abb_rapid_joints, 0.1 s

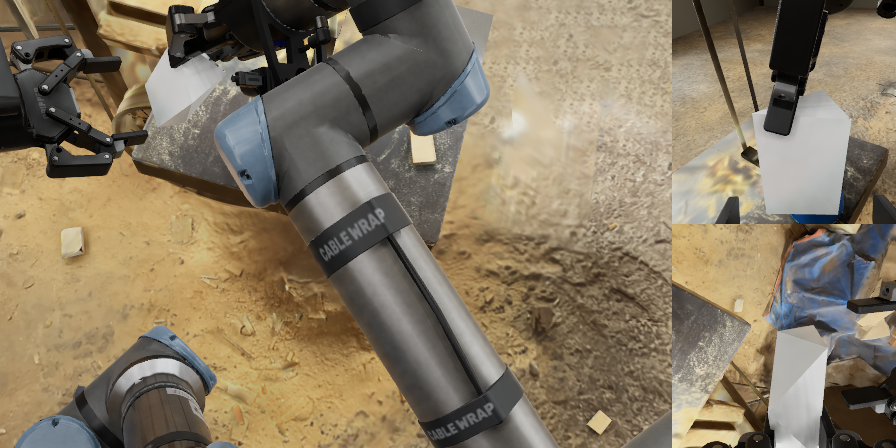R joints -41 -109 -66 -68 122 -154, 465 252 948, -15 63 -76, -46 64 62, 30. L joints -29 -64 -108 -133 35 131, 407 299 931, 56 -69 -47, -78 -62 -2, 88. Camera 167 28 1586, 25 4 -97, 28 -96 4
T_ROB_R: MoveAbsJ [-40.6,-109.5,-66.3,-67.9,121.7,-154.2], vmax, fine, tool0;
T_ROB_R: g_MoveTo 30.1;
T_ROB_L: MoveAbsJ [-29.5,-64.0,-108.0,-132.7,34.6,131.3], vmax, fine, tool0;
T_ROB_L: g_MoveTo 87.6;

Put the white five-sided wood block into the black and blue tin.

T_ROB_R: MoveAbsJ [-38.6,-111.5,-62.0,-77.2,110.7,-149.3], vmax, fine, tool0;
T_ROB_R: g_MoveTo 0.0;
T_ROB_L: g_MoveTo 87.5;
